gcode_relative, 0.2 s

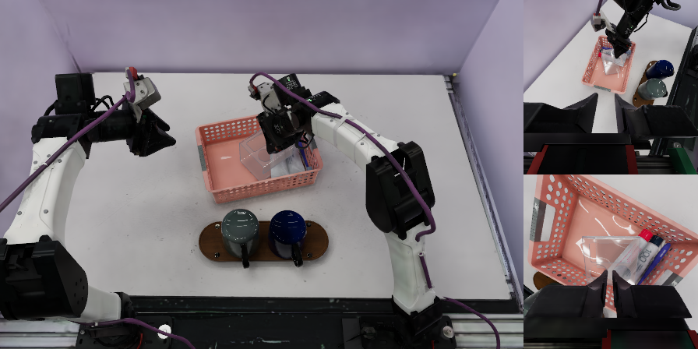R 431 -17 97, 34 45 -82, 64 -75 -15, 12. L 351 203 265, 43 -80 -41, -88 -47 0, 33. Camera -167 0 952, 52 1 -86, 0 -100 -1

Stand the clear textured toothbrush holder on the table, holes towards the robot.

T1 G91 G1 X0.2 Y1.7 Z5.5 A7.5 B1.9 C0.5 S0.0
T2 G91 G1 X0.0 Y0.0 Z0.0 A0.0 B0.0 C0.0 S33.7
